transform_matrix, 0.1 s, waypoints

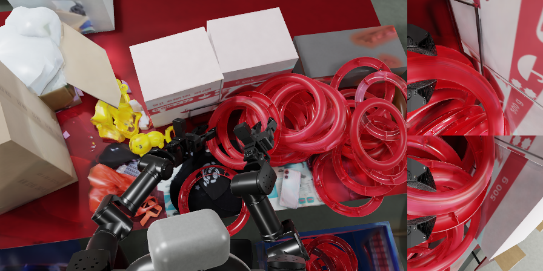R 582 -277 211, 83 -26 -49, 14 -77 63, 40. L 615 -67 63, 66 -60 -46, -39 -79 47, 39. Camera 79 -40 1384, 35 0 -94, 0 -100 0
right matrix: 0.541 0.136 0.830 0.582 0.588 -0.767 -0.258 -0.277 0.601 0.627 -0.495 0.211; gripper: 0.040
left matrix: 0.643 -0.390 0.659 0.615 0.135 -0.790 -0.598 -0.067 0.754 0.474 -0.455 0.063; gripper: 0.039

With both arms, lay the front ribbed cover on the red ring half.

right matrix: 0.550 0.169 0.818 0.558 0.563 -0.799 -0.213 -0.265 0.618 0.577 -0.534 0.212; gripper: 0.000
left matrix: 0.655 -0.372 0.657 0.586 0.093 -0.824 -0.559 -0.048 0.749 0.427 -0.505 0.077; gripper: 0.000
